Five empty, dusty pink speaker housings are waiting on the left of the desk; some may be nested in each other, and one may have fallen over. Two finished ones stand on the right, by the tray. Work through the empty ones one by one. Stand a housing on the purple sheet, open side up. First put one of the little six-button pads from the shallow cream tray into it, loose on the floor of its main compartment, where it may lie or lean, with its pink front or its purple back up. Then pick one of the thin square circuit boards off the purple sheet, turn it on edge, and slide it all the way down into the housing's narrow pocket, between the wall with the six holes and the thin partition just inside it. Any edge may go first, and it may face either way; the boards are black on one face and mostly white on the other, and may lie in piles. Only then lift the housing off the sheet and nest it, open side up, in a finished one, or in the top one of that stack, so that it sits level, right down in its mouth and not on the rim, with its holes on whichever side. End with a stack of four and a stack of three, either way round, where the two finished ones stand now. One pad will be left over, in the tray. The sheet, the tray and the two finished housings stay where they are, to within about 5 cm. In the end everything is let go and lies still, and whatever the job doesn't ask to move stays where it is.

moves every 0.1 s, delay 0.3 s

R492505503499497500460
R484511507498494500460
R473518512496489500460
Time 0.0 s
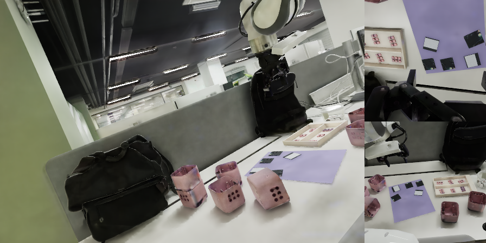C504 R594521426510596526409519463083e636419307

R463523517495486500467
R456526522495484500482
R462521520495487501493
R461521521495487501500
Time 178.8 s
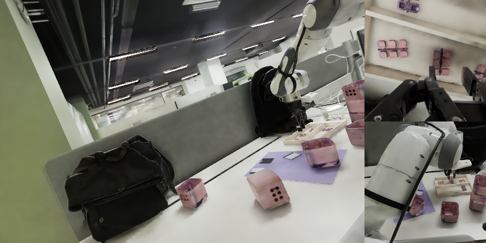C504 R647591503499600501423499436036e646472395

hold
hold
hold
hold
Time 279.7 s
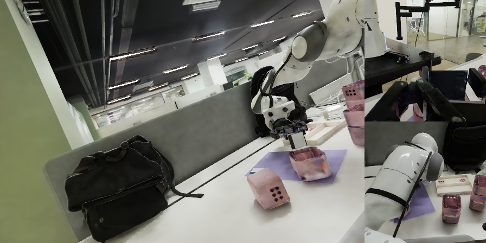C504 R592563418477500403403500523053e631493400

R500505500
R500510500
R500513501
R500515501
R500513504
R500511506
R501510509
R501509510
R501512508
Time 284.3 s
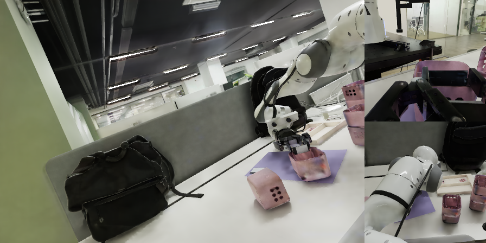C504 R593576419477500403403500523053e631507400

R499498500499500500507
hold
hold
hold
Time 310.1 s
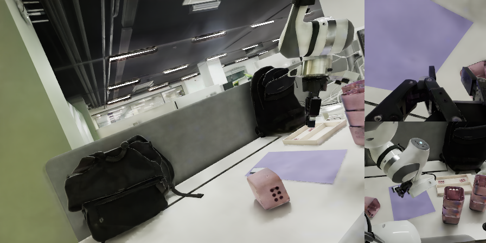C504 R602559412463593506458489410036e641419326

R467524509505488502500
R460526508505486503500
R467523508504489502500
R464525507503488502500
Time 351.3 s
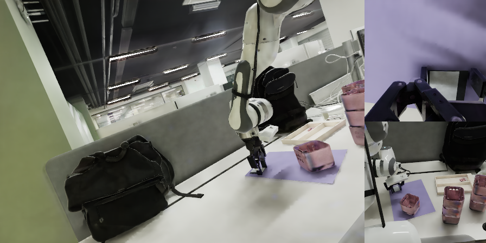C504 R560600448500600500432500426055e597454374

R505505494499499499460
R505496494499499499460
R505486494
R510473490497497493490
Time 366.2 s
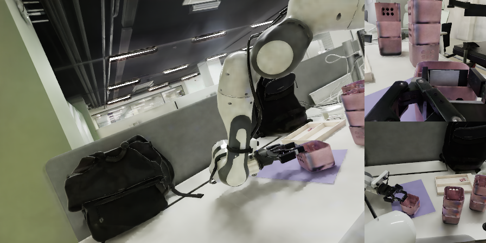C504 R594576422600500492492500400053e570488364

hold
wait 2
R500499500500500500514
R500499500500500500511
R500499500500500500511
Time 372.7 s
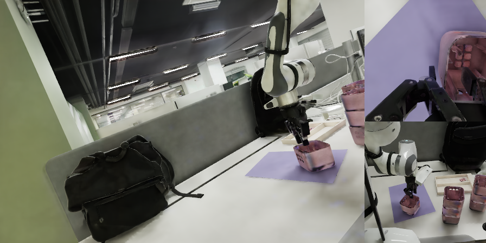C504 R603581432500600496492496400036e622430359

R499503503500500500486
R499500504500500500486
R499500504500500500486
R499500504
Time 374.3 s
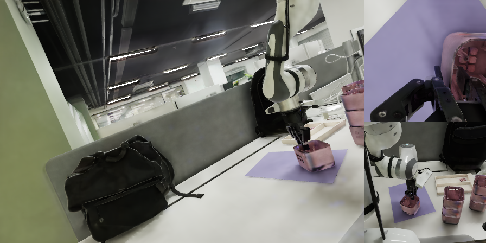C504 R603585433500600496492496400014e621433362

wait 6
R501492500
R500484500
R503467500
R506450499499499501496
R520435500498497502496
R534426500497495502496
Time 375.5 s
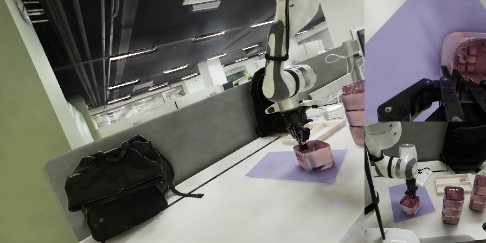C504 R603585433500600496492496400004e621432361

R546424500497494503496
R551426499497493503496
R551430498497492502496
R549433498496492502496
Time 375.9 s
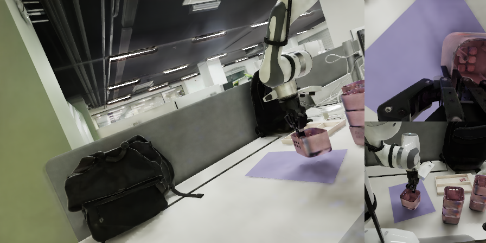C504 R607570434497600493495492400004e626427353

R548434499496492502496
R548435501496492502496
R549435502496492501496
R550435502496492501496
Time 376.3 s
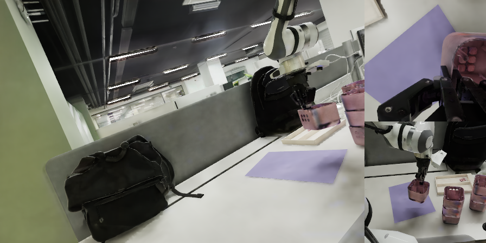C504 R621550434493599488503488401004e634421341

R550435501496492501496
R550435502496492501496
R551435502495492501496
R551435502495492501496
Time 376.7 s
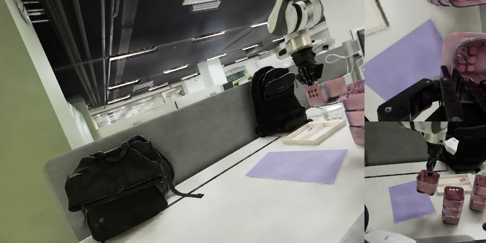C504 R634531435489598483511485402004e637420335

R554442503495492501496
R558449505494492500496
R549483506494493499496
R539515507495495498496
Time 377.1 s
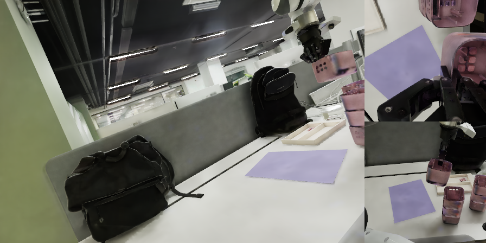C504 R647512435486597479520482404004e640420334

R528536507495496497496
R519545506495498497496
R513543505497499496496
R510537502498500497496
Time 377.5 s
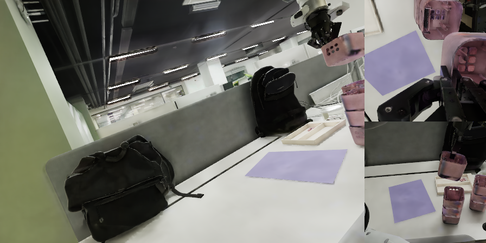C504 R659505435484596476527480406004e641420337

R508530500
R507523499
R506517499
R506514499
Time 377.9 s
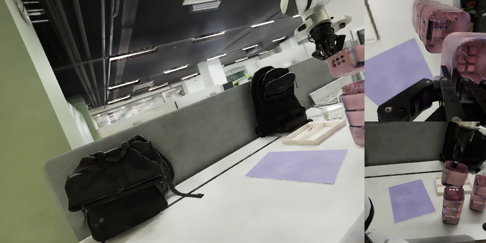C504 R661517436485595472528477407004e641422344

R505513499
R505513499
R505514500
R505514500
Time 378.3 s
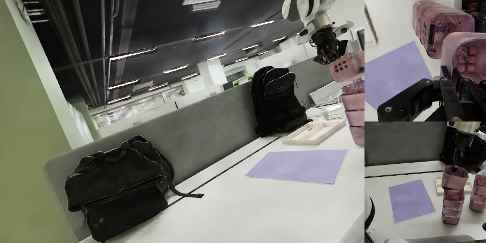C504 R662522436486595471528476407004e641423345

R505513500
R505510500
R504507501
R504505501
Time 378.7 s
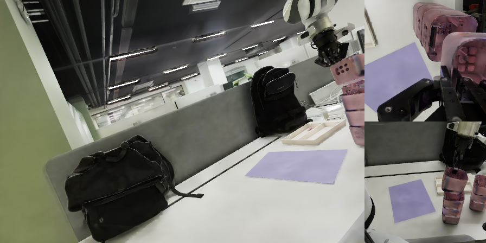C504 R662525436486595472528476407004e641423345

R504504501
R504504501
R504504501
R504503500
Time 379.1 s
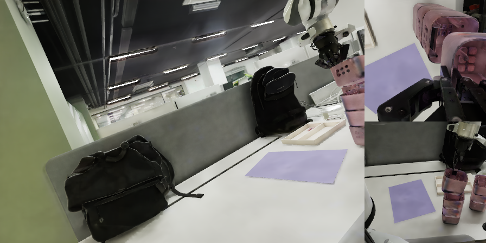C504 R662526436486595471528476407004e641423346

R503503500
R502501499
R501500500
hold
hold
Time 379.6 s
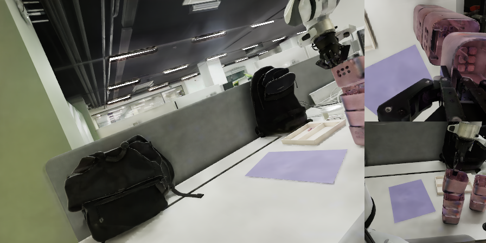C504 R663527436486595472528476407004e641423346

hold
R500504501
R500508502
R500514503
R500517503
R500519504499501499496
R500519504
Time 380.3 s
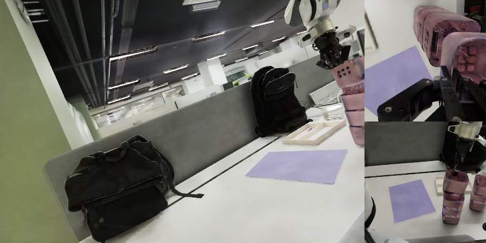C504 R663528436487595472527477407004e641423347

R501515507
R502511509
R503507511
R504504513
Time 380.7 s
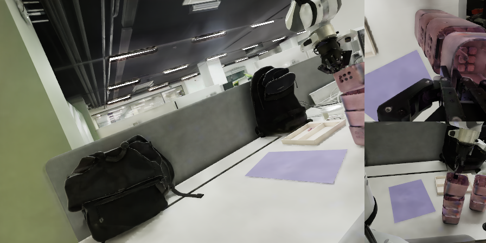C504 R664533437488595472527476407004e641424349

R504501512
R502500510
R501500508
R500500507
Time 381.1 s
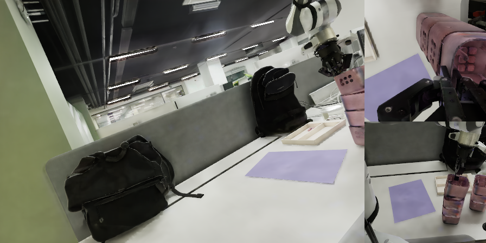C504 R665536439489595471526475407004e641425352

R500500506501500501496
R499500505503500500496
R500500504505500499496
R499500502506500498496
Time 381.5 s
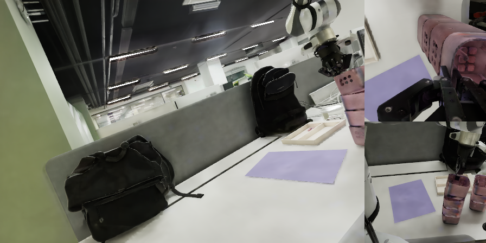C504 R666536440489595472526475407004e641426353

R498500498506500497496
R496499494507500497496
R495498491507500496496
R494498487507500496496
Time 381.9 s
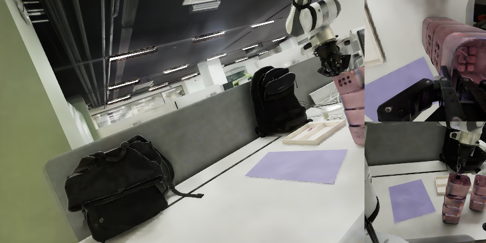C504 R666536442490596475526478406004e641426352

R493498485507500495496
R493498484506500494496
R493498484506500494496
R493498484507500494496
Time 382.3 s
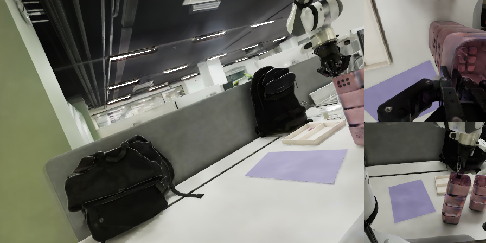C504 R667536444491598482525484405004e641424350

R492498485507500494496
R493498486508500494496
R493499486507501494496
R494499486507501494496
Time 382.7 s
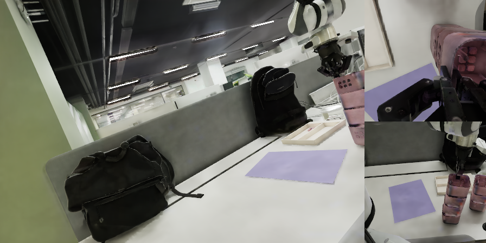C504 R666536442495599487525488404004e641423345

R495500487505500495496
R496500489504500496496
R497500492503500497496
R497500493502500497496
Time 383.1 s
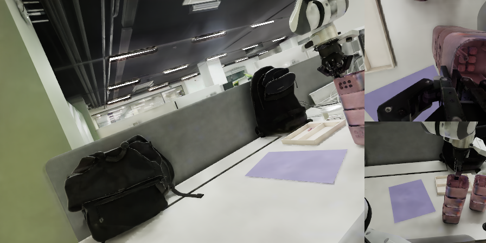C504 R665536440498600492525493403004e641421340

R498500494502500497496
R498500494502500497496
R498500494502500497496
R498500495
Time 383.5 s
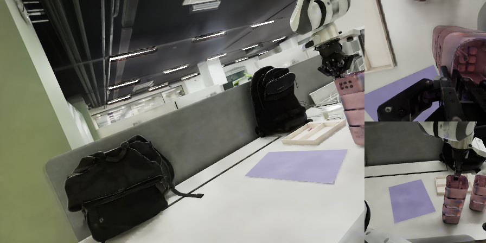C504 R664536440499600493525494403004e641421337

R500500496
R501499498
R502499499
hold
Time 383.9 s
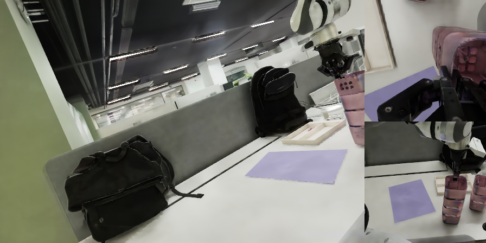C504 R664536438501600495525495403004e641420335

hold
hold
hold
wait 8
R500500502
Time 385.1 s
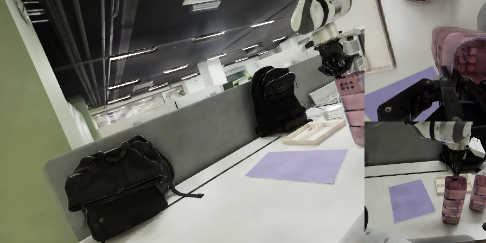C504 R664536438502600495525495403004e641420334

R499500503
R499500503
R499500503500500500526
R499500503500500500526
R499500502500500500526
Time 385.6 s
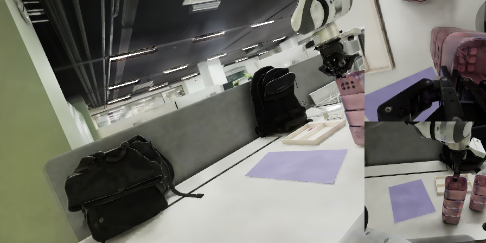C504 R664536437502600495524495403004e641420334

R499501501500500500515
R499502500
R499503500
R499503500
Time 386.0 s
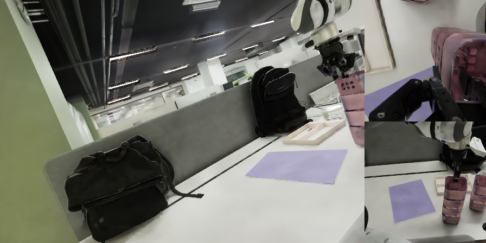C504 R664535438502600495524495403028e641420334

R499502500
hold
hold
hold
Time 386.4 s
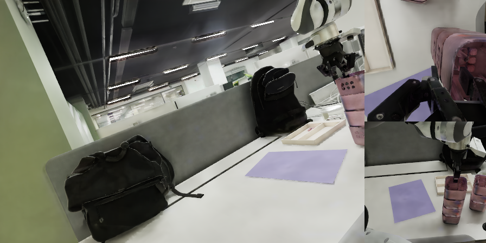C504 R664536438502600495524494403030e641420335

hold
R499492501
R499484501
R500465500
R499448498
R499446496500500501540
R499451494501500500540
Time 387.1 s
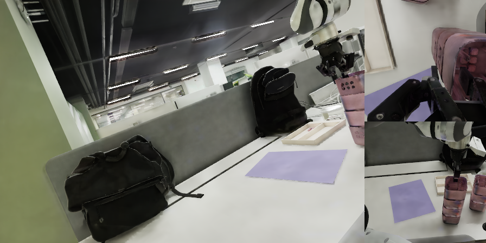C504 R664535439502600495525495403030e641420334

R500468492501500500540
R500483492500500500540
R500493492500500500530
R500496493500500500519
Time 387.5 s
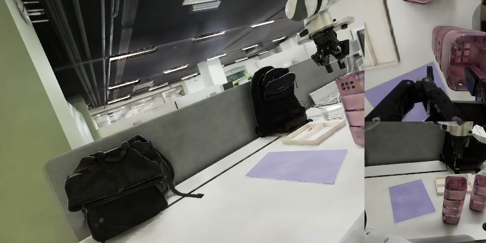C504 R664522440501600495524495403047e641419331

R500496493500500500507
R500496493
R500496493
R500496494
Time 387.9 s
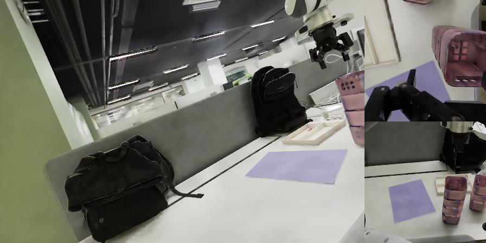C504 R664520440501600495524495403083e641419330

R499497495
R499499496
R499502497
R499503498
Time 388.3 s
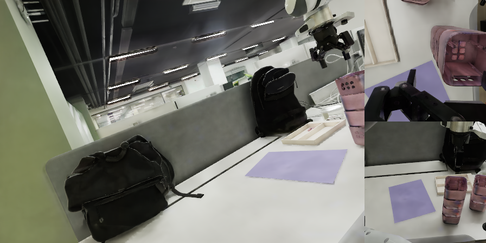C504 R664518439501600495524495403083e641419329

R499503500
R500502501
R500500502
R500500503
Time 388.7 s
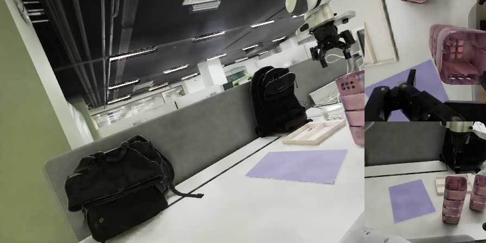C504 R664518438501600495524495403083e641419327

R500500503
R501500502
hold
hold
hold
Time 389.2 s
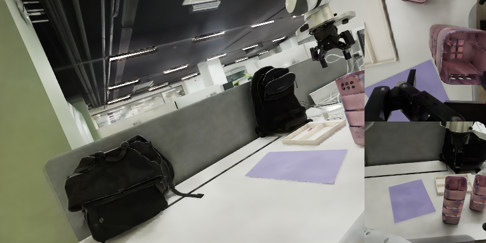C504 R664519438501600495524495403083e641419327

hold
hold
hold
hold
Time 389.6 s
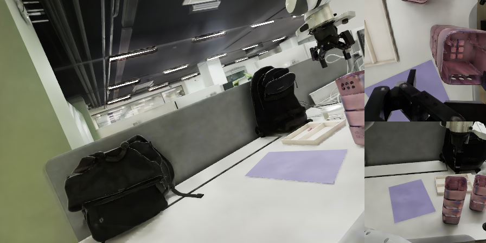C504 R664518438501600496524495403083e641419327

hold
hold
hold
hold
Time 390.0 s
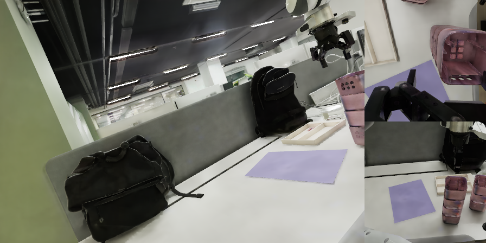C504 R664518438501600496524495403083e641419327

hold
hold
